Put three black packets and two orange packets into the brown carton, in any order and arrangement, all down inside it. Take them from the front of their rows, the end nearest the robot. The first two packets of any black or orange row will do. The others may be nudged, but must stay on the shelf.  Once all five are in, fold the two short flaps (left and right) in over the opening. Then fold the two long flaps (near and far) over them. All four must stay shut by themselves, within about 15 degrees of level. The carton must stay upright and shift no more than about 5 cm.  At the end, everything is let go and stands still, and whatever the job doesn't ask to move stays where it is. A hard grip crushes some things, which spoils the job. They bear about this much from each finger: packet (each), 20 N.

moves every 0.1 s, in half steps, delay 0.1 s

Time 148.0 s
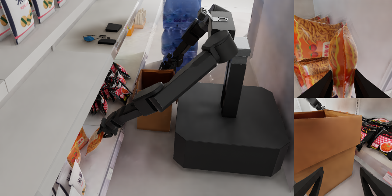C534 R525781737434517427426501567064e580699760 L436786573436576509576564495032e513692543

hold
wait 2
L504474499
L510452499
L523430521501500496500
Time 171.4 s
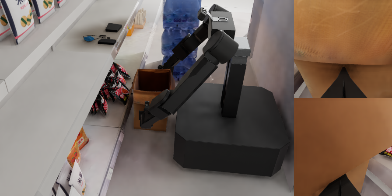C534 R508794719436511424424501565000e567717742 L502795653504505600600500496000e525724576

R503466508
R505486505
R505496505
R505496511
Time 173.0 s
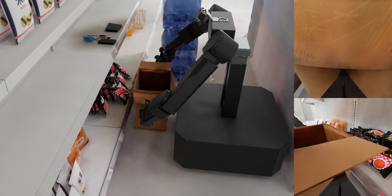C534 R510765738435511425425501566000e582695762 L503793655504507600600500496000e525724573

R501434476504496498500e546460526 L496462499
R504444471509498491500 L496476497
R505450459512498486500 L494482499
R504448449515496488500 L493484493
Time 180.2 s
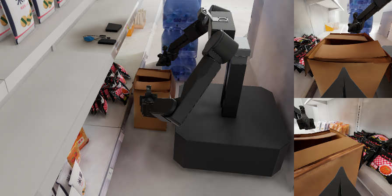C534 R516766730436509424424500565000e589697763 L504764641504505600600501496000e529714540

R498570496e478556467 L502568516
R495570495e473556463 L497574510
R487564494 L495580509
R493572493 L497582510
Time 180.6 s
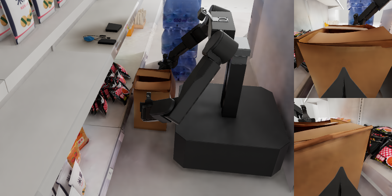C534 R517780728436509424424501564000e584707756 L505777645505504600600501495000e528719550

R489568495 L497582510
R485562496 L495580511e505532572
R487550490 L496566515e507528568
R488538485 L493550521498494498500
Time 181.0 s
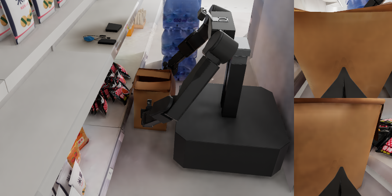C534 R517793724435510424424501565000e577716747 L506791649506505600600500494000e528724563

R489520479 L493530525
R487510473 L494520529
R486498472 L497504527
R488490465 L497496523
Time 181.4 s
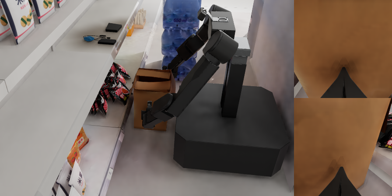C534 R515797721435513425424500565000e575719744 L506795655505505600600500495000e529727571

R491484463495498505500 L497488521
R500486466492498503500 L497482527
R498488466492496503500 L497482523
R496488468492494503500 L497480523506500499500
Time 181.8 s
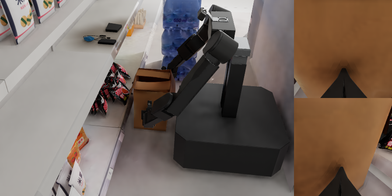C534 R514797720434514426426499567000e576719745 L506796655504509600600500496000e529727573

R488488469492494503500 L493478523506500501500
R478488471492496503500 L489480524506500501500
R472490471492496503500 L485480524506500499500
R464490472495496505500 L483480526506500501500
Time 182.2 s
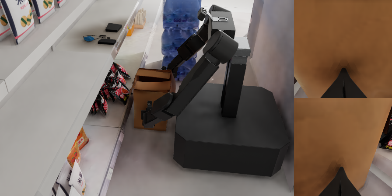C534 R515797720434513426425500567000e576719744 L506797655504508600600500496000e529727573

R458490473497496504500 L479478529506500503500
R458488473497496504500 L479478527506502503500
R462490471494496503500 L479478527
R462490471494496503500 L477480525
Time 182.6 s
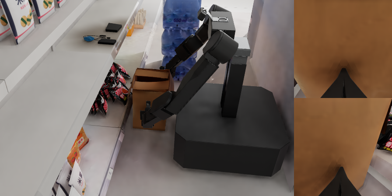C534 R510797720434513426426500567000e572719742 L503797655504507600600499496000e528727576

R468490470495496505500 L483478522
R476488471497494504500 L489476524
R485490478495494505500 L492480513
R486490488495494505500 L491484505
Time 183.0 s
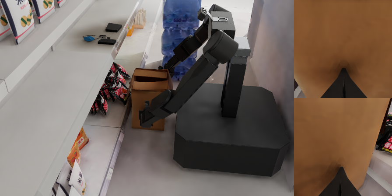C534 R509797721434512426425500567000e569720741 L502796655504507600600499497000e527726578

R484486504 L489480489
R486480518 L485476480
R486482518e495492507 L483478480
R495474539 L478466456
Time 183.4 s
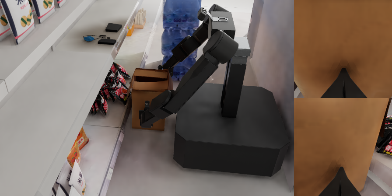C534 R509796721438511422422501563000e566719740 L503795654505506600600499495000e527726574

R492456562499506504500 L474452441
R496466549 L473454449
R490476535 L477470475
R487484508 L489476505
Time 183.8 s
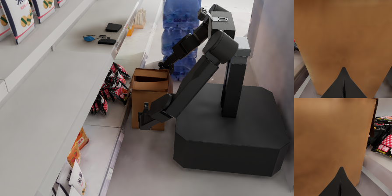C534 R510792728436510424424501565000e567717742 L501793645505508600600499495000e527724566

R488488500 L489474511
R488488500 L489476509
R488488502 L489478507
R490490501 L489484505
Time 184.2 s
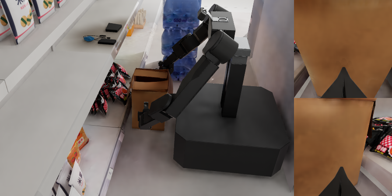C534 R509791729435510424424501565000e567717742 L501791646505506600600500495000e527724565

R492494501 L492490499
L496496499
hold
hold
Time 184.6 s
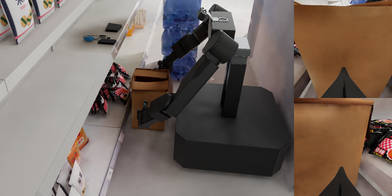C534 R508790729435509424424500565000e567716743 L500789647505505600600500495000e526723565

hold
hold
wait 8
R530490496502492498500 L478498503492494499500
R560482492504484498500 L457494508486490498500
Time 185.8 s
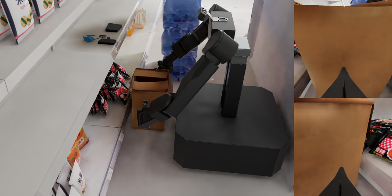C534 R508790727437512423423500563000e569715744 L499791647503508600600499497000e526723565

R578474498500480500500 L453482508490492501500
R587480501501482496500 L449480511490492503500
R579478488502478498500 L453486512488490500500
R575474484500478500500 L457488514488492500500
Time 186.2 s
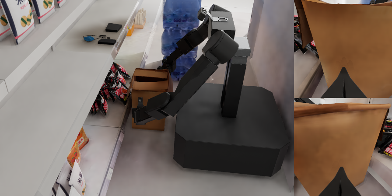C534 R521786727447513416415500553000e578710752 L488789648495518598600499505000e523720565

R579482490503480496500 L458484517490494501500
R577482490503480496500 L460484519490494501500
R571484491501482496500 L464488519492494499500
R558486493500486498500 L476490521494496499500
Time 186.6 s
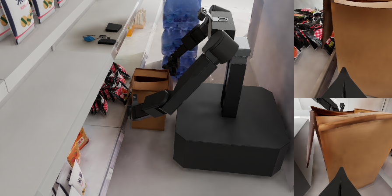C534 R533782726458516411410500543000e585705757 L480786649490526596599500511000e521718565

R542496485500490498500 L479492525494496499500
R534506482500492498500 L481492523496496501500
R528508480500494498500 L483492522496496501500
R526508483 L484494520
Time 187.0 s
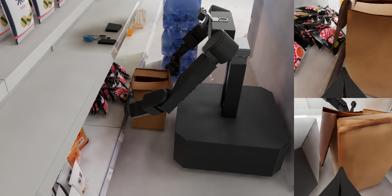C534 R536782724462517409407499538000e587704759 L475785650487531594599500514000e520717566

R524506481 L488496520498498500500
R524506483499496496500 L486498518496498501500
R520504483 L488498516496498499500
R520504483 L486498514496498499500
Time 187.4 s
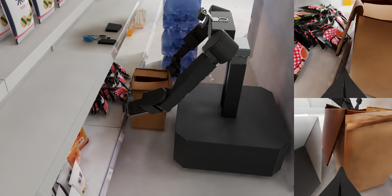C534 R538783722464518408407499536000e587704759 L473784651485533593599501516000e519716567

R521504487 L492498515
R519502492 L498502514
R513500494 L504504512
R513500494 L504506512
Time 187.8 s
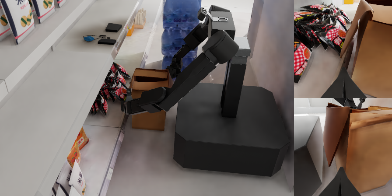C534 R539784721465518408407500536000e588704759 L471784652484534593599501516000e518715567

R514500496 L504504512
R514500496 L504504512
R512500496 L503502510
R506498499 L502502504
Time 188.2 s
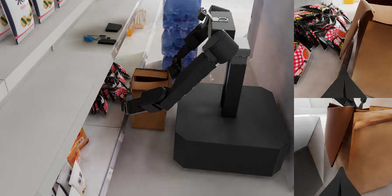C534 R540784720465517408407501536000e588704759 L471784653485534593599501516000e518716568

R502498504
R501498506
R501498504
hold
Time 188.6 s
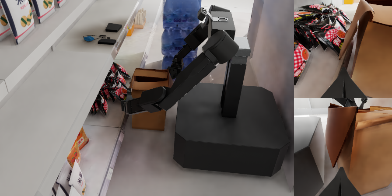C534 R541784720465517408407501536000e589704759 L471784653485534593599501516000e518716569

hold
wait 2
R496500486 L500502518
R493500475 L501502538
R493498465 L504498548
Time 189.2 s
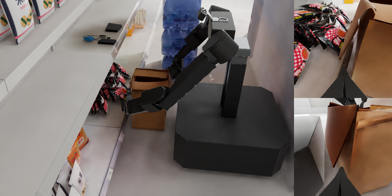C534 R541785718465519408407501536000e589704759 L471785655484535592599500517000e518716571

R493496465 L504494544
R496496466 L497496527
R496498470 L492498517
R494498472 L493496511
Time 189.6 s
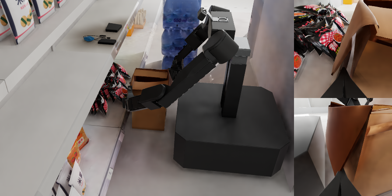C534 R541784713465519408407501536000e590705759 L472785662485534593599500516000e518716576

R494496472 L495496509
R502494471 L495496505
R511492472 L495496505
R517480476 L495494505
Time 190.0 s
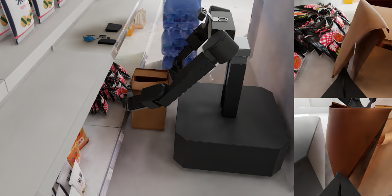C534 R541784709465518408407501536000e592704759 L472785663485534593599500516000e518716577

R520468481 L495494507
R521466489 L495496507
R523472489 L495496509
R525472491 L493496509
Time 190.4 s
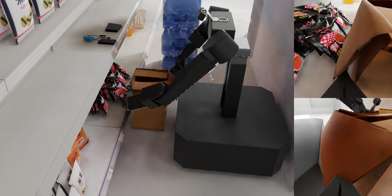C534 R546779707465518408407501536000e596700762 L471785663484534593599500517000e517716578

R529470490 L493494511
R529460492 L487492508
R525454493 L483492506
R521446491 L477482509
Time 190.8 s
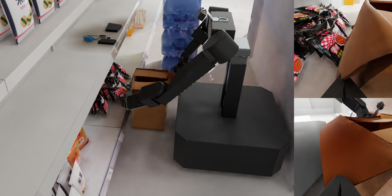C534 R551774707464518408407501536000e600695764 L470784664484533593599499517000e517715580

R515440490 L480472515
R505434489 L478468515502500502500
R497430492 L473466513506500501500
R483430494502496502500 L468464516506500503500
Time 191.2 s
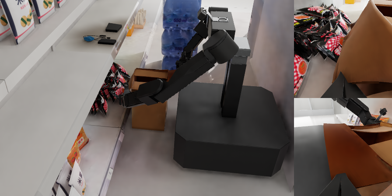C534 R553762706464518409407502537000e602684768 L466780666485534593599499516000e514712583

R475432495506496499500 L463464513506500503500
R455434498508498501500 L467462510
R439434500509498505500 L467460512502500504500
R426442503507498507500 L475448511506500503500
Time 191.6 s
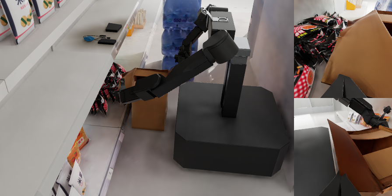C534 R550753706466525409407504536000e603676770 L461774668484531594599500516000e512708587

R426454503507498505500 L479440511506500501500
R418470506509500505500 L493426507508502503500
R414482509509500505500 L499416504509502505500
R410502507507502505500 L514412500509502505500
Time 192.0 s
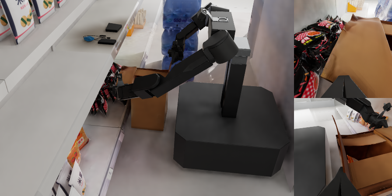C534 R539746707469532410406504534000e600674771 L457765669483530594598499518000e511706582

R409512512507504505500 L531420502502504504500
R417526513508506503500 L555432501502506502500
R423532514508506501500e465556482 L563434502502506502500e536534433
R439542512e467558480 L573442501502506502500e541538438
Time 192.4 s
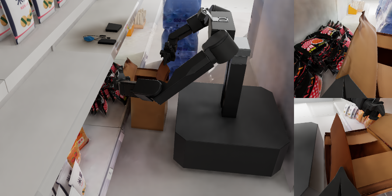C534 R527750708469537412406502534000e595683769 L461753668482533593598500519000e513709569

R441546512501504504500 L577448500504504501500
R453542510 L580464496502506502500
R461538509 L584474493500506502500
R475532507 L582492494
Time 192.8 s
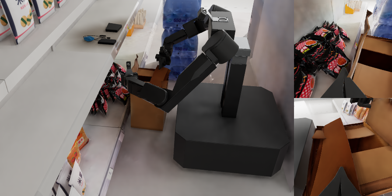C534 R519759709468537413406501534000e590692765 L474747668483536592598500519000e521716559

R482526504 L582502492500504500500
R482512502 L573522489
R484504500 L565528488496504502500
R484500500 L543524488
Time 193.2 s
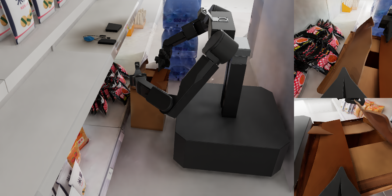C534 R519762709468538413406502535000e588694764 L486750667483536592598499518000e526720555

R484500500 L535526489
R484502500 L527528489
R484502500 L531534488
R490500499 L525528487
